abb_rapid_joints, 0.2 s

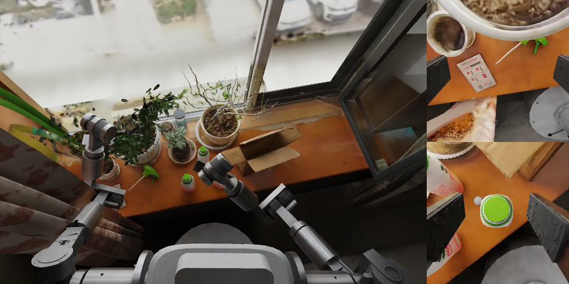R joints 146 -115 -129 -77 -4 126 67, 431 -17 225, 38 -18 -91, -44 -90 0, 55. L joints -126 -84 108 -110 -23 142 -30, 479 437 262, 0 2 -100, 1 -100 -2, 94. Camera 71 20 1309, 42 0 -91, 1 -100 1
T_ROB_R: MoveAbsJ [146.2,-115.3,-128.9,-77.2,-4.3,125.7,66.5], vmax, fine, tool0;
T_ROB_R: g_MoveTo 54.9;
T_ROB_L: MoveAbsJ [-126.1,-83.6,107.8,-110.3,-23.2,141.6,-29.9], vmax, fine, tool0;
T_ROB_L: g_MoveTo 93.8;

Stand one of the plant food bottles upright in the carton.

T_ROB_R: MoveAbsJ [146.2,-114.4,-130.8,-76.8,-1.9,124.8,68.8], vmax, fine, tool0;
T_ROB_R: g_MoveTo 52.2;
